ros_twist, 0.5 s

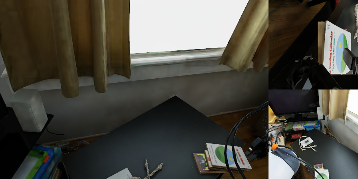R 292 -337 62, -2 83 -56, 26 54 80, 51. Camera 24 450 862, 73 -32 -60, -35 -93 6

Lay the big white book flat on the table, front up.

twist: {linear: {x: -0.004, y: 0.057, z: -0.045}, angular: {x: 0.02, y: 0.03, z: 0.04}}
gripper: {position: 0.052}
